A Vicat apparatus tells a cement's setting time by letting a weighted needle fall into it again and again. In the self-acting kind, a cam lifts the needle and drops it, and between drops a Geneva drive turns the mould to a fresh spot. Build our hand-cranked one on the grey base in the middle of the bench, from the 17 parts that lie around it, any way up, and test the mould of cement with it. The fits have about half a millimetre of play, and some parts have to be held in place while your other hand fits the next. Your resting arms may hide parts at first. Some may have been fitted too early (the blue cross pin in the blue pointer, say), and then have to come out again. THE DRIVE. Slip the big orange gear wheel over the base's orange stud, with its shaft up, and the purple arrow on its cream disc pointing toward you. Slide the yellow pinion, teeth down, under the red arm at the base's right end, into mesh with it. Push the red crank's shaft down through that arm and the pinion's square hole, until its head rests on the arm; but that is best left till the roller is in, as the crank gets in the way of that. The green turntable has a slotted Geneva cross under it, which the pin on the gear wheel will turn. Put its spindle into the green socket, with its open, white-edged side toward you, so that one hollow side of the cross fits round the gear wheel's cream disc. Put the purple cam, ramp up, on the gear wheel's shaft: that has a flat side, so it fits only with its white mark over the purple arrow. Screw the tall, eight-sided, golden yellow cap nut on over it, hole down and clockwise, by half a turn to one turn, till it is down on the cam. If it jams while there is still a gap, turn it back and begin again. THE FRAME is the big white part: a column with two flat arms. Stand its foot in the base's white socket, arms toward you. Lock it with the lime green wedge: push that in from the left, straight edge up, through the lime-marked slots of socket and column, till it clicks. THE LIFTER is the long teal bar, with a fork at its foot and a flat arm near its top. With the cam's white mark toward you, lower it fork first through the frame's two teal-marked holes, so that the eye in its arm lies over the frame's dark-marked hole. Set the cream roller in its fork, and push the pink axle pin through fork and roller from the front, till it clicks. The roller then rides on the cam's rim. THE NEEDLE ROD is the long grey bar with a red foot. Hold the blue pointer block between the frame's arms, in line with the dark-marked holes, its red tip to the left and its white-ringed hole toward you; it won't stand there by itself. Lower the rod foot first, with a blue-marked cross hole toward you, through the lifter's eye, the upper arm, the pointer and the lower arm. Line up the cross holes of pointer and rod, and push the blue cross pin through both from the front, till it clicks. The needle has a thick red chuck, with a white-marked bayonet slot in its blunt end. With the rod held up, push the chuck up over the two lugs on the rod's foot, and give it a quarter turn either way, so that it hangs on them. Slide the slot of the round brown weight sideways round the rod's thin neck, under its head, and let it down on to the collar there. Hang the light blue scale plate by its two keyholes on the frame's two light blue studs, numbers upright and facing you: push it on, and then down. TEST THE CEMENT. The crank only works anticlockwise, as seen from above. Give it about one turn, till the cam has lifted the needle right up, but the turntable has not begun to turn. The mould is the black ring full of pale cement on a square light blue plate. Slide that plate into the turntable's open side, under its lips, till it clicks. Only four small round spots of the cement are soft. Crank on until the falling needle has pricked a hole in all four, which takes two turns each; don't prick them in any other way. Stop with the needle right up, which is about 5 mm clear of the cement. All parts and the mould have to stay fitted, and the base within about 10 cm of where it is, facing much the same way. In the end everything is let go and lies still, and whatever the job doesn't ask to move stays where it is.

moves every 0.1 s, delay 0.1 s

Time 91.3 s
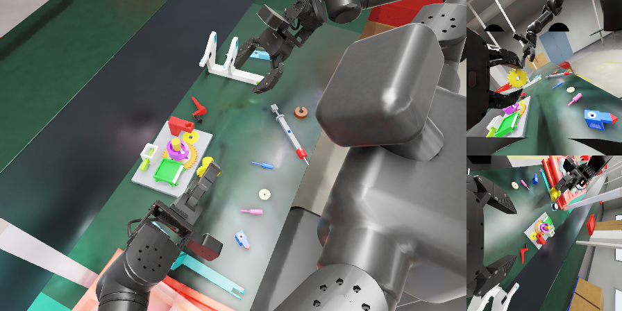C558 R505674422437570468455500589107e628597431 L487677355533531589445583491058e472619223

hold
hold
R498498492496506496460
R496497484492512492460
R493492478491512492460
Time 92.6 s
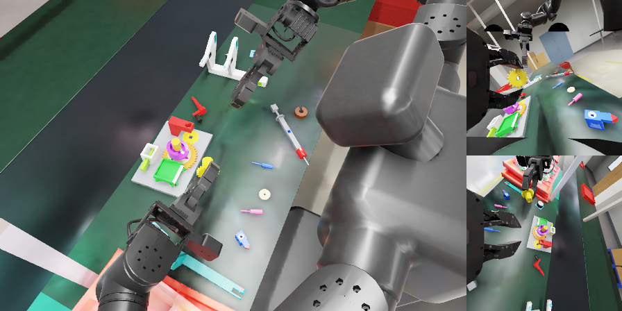C558 R501671402446580472509538592038e614600437 L487677355533531589445583491058e472619223

R493494480490513492500
R494495479490513492500
R495496479490513491500
R495497478490513491500
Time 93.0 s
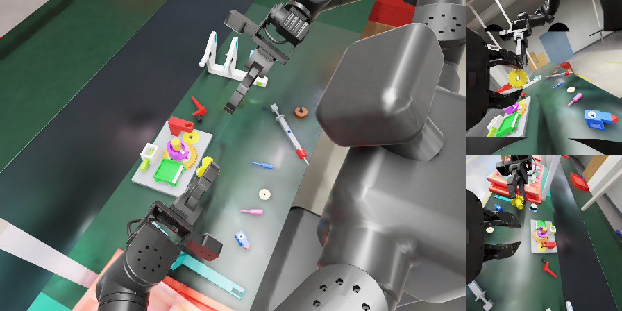C558 R498669394451582471532548582038e608602439 L487677355533531589445583491058e472619223

R494496478491514492500
R495497477490513492500
R496497477490513491500
R496497479490513491500
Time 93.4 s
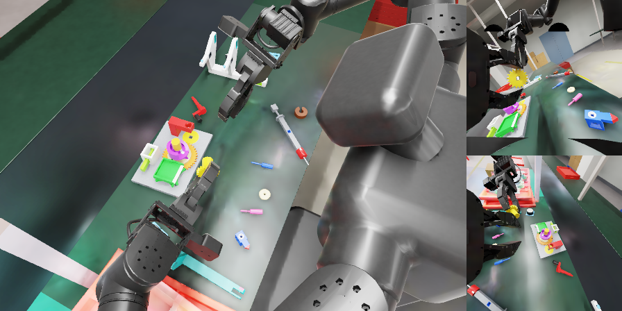C558 R496667386455584470555553565038e602604440 L487677355533531589445583491058e472619223

R495496477490513492500
R495496478491513491500
R495495477491513491500
R494494478490513492500
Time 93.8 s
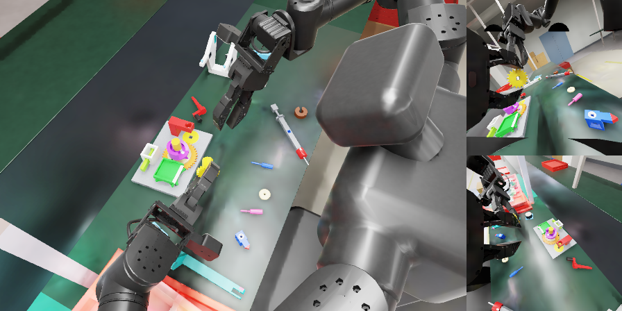C558 R494667379460585467571552547038e595606441 L487677355533531589445583491058e472619223

R494493478490513492500e480522498
R494494479491513492500e478539494
R495495475489514492500
R495498476489513492500
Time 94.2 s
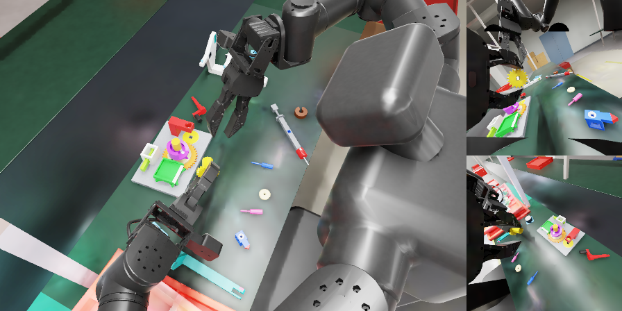C558 R492664371463586464585547525038e586614440 L487677355533531589445583491058e472619223

R495498479491510494500
R497499486494507496500
R497502491497503498500e491520492
R497505494e494521491
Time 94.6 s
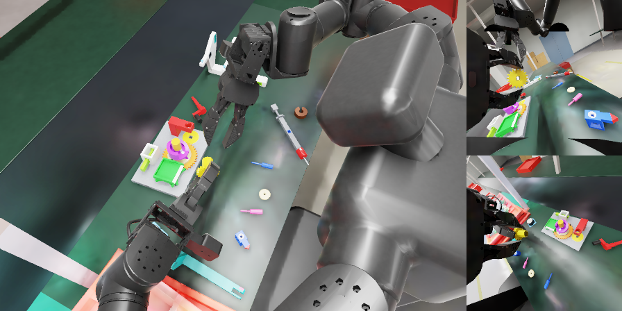C558 R490664364465585460591542509038e578625436 L487677355533531589445583491058e472619223

R497507494
R497507496
R497506497
R497507497500501499500e496518491
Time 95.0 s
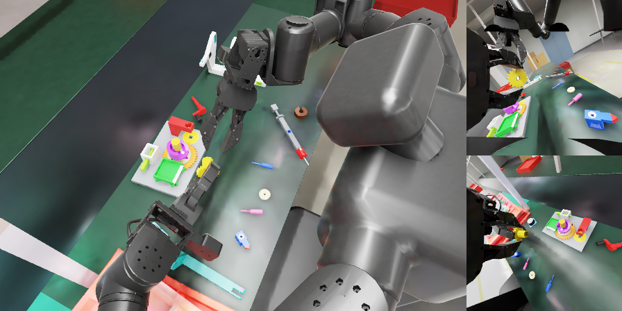C558 R489667362465584459591542508038e577630433 L487677355533531589445583491058e472619223

R497506497e496520489
R498504496
hold
hold
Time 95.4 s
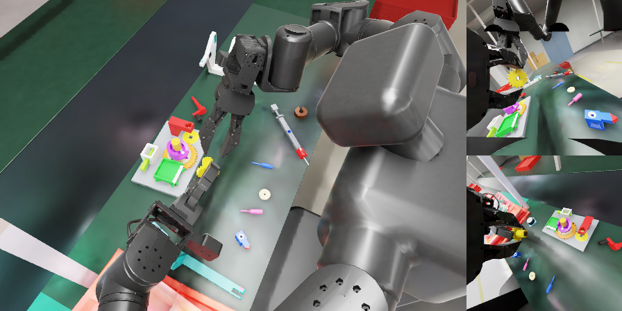C558 R488669361466585459591541507038e576635431 L487677355533531589445583491058e472619223

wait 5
R498506496499501501500
R495511493498501501500
R498512492
R498510494
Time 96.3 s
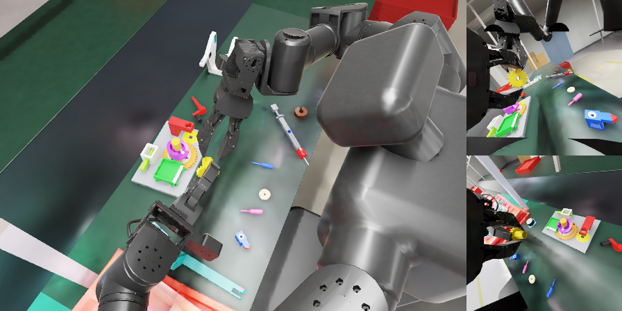C558 R486671360464583458591542506038e576637430 L487677355533531589445583491058e472619223

R498509495e500511494
R498509496e501511493
R498508495
R499505497
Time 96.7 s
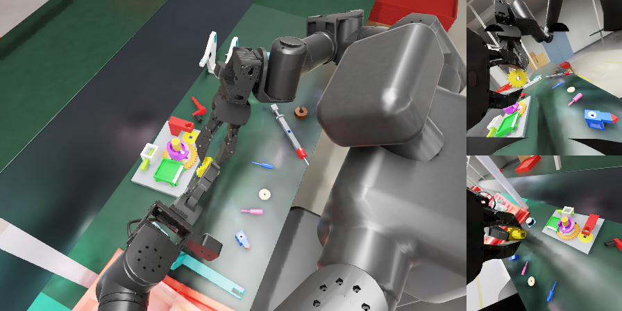C558 R485674358464583458591542506038e575639428 L487677355533531589445583491058e472619223

R499505497
R498506497
R498507497
R500504498
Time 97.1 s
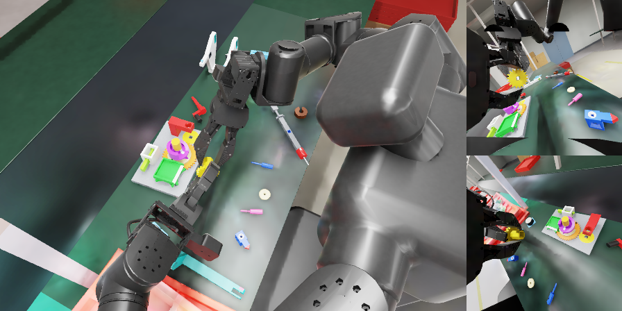C558 R484676357464583458591542506038e574640427 L487677355533531589445583491058e472619223

R501502499
hold
hold
R500501499500500501461
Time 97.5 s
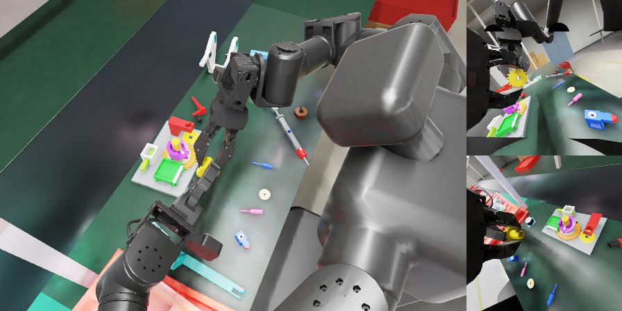C558 R484677357464583458591542506038e574641427 L487677355533531589445583491058e472619223

R500500500500500501461
R501501500500499500471
R501500500500500500475
R500500501500500500475
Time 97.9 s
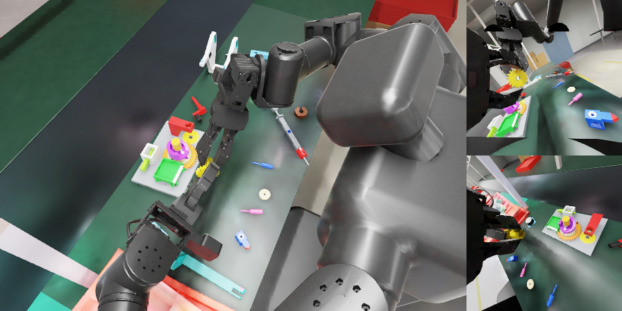C558 R484677357464583458590542506025e574641427 L487677355533531589445583491058e472619223

R500500501500500500475
hold
hold
hold
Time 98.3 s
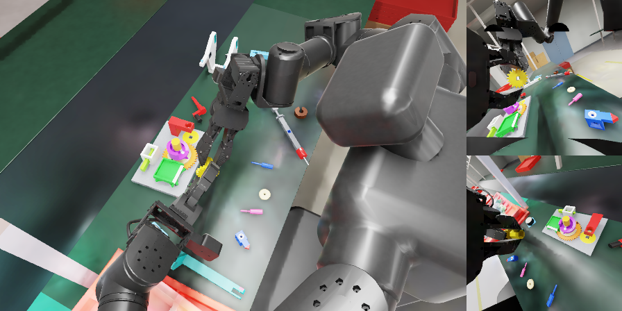C558 R484677357464583458590543506025e575641427 L487677355533531589445583491058e472619223

hold
L500500500500500500514
L500500500500500500510
L500500500500500500508
hold
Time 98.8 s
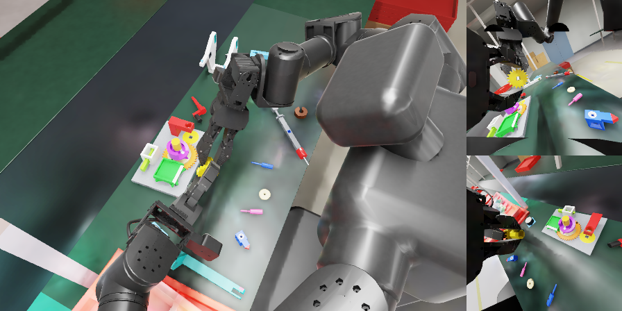C558 R485677357464583458590542506025e575641427 L487677355533531589445583491065e472619223

hold
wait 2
L497497492
L494494483
L494495488
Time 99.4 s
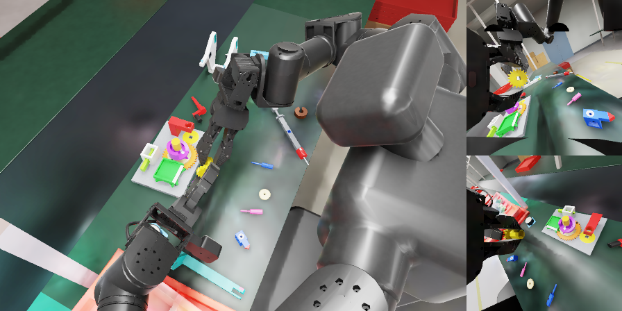C558 R485677357464583458590542506025e575641427 L486676351533531589445583491066e473618221

L495495490
L496495488
L494495488
L496495491
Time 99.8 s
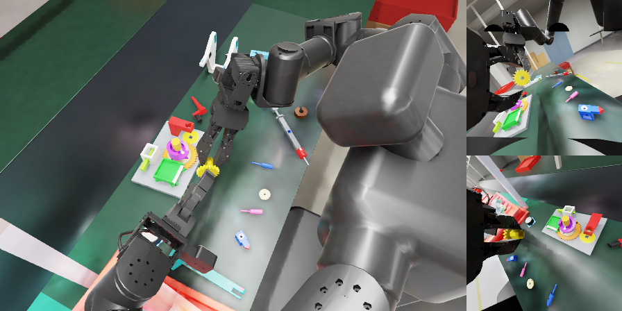C558 R485677357464583458590542506025e575641427 L484675347533531589445583491066e476616217

L497496493
L498497493
L498497493
L497497494
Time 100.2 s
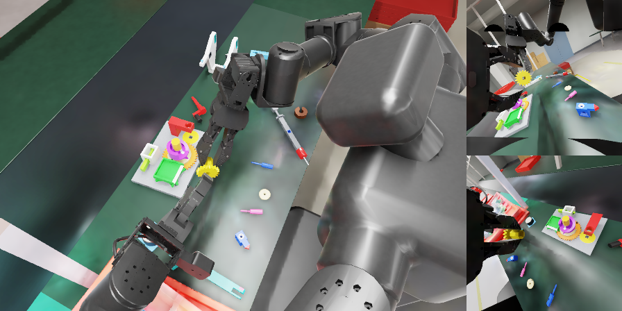C558 R484677357464583458590542506025e575641427 L483674344533531589445583491066e477615215

L497496494
L498497496
L499499499
hold
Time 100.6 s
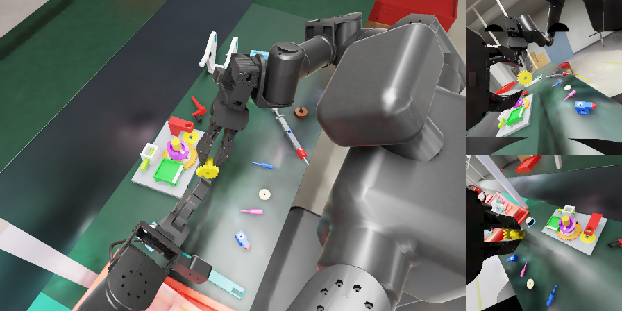C558 R484677357464583458590542506025e575640427 L482673342532531589445583491066e478614214

hold
hold
R500505508506496504490 L499499497498496494540
R499510516513493508490 L497499494496491488540
R501513521516493509490 L495502492495489486532
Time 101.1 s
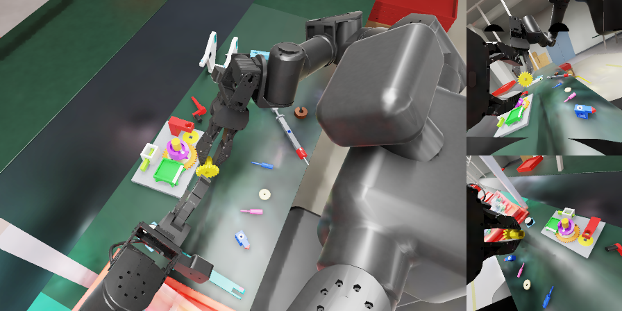C558 R484678360460584464587547514025e577639429 L481672341529531591453587486093e479614212

R502512520515492509490 L496503492496489485515
R502513520515491509490 L496502492496488485500
R501514521515492509490 L496503491495488486500
R502514521515492509490 L497502491495489486500
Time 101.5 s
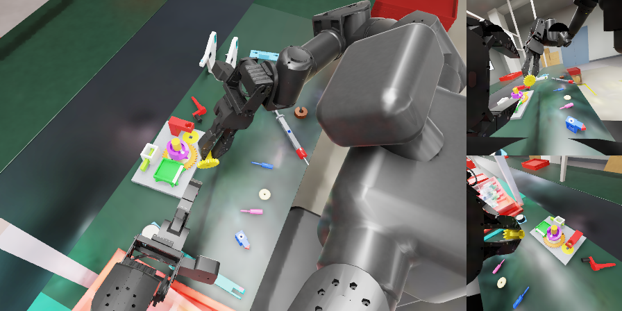C558 R483683368451584477577554535025e582635432 L479672338520531593477594474108e482613209

R502513521516492509490 L497502492495489485500
R503514520516492508490 L497502492496489485500
R503514519515492508490 L497502492496489486500
R503515520515492508490 L497503492495489486500
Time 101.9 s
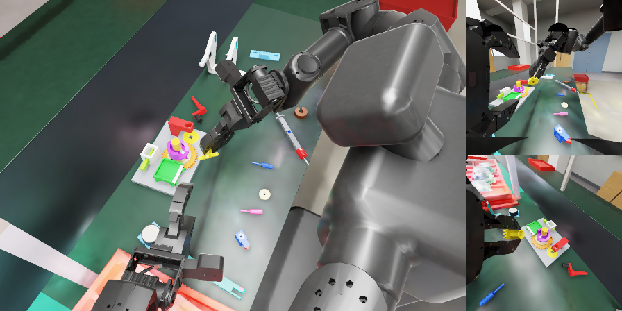C558 R482686375442581488565554553025e587632434 L478672336513532594499595468108e486612205

R504516521515492508490 L497502492495489486500
R504516520515492508490 L497502491495489485500
R504516521515493508490 L498502492496489485500
R503515520515493508490 L498502492496489486500
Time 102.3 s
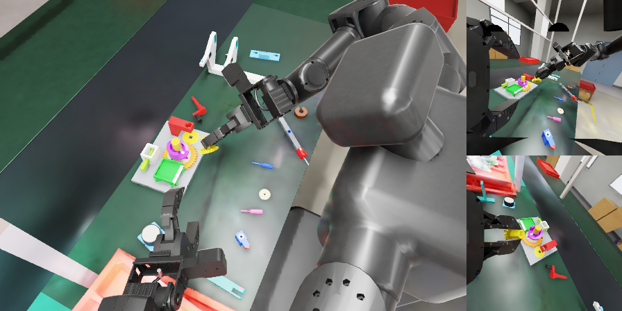C558 R482690383431573498550549572025e593630435 L476672333505536593525590464108e490611202

R504516520515492508490 L498502492495489486500
R504516520515492508490 L497502492495489485500
R504517522515493508490 L498501492496489485500
R504516521515492508490 L498502492496489486500
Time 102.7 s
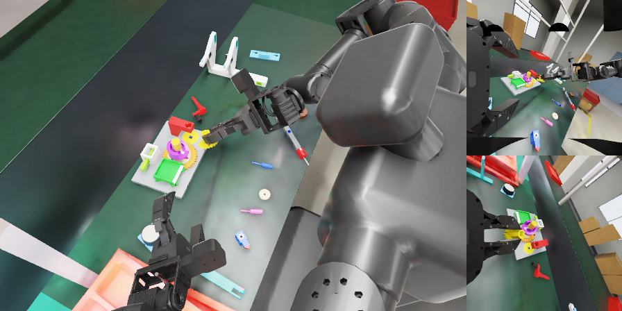C558 R481695392420560505532536588025e599629435 L474673329497543590552578465108e495609199

R504517521515493508490 L498502492495489486500
R504516522515493508490 L498501492495489486500
R504517520515492507490 L498500492496489486500
R503516522515493508490 L497499493496489486500
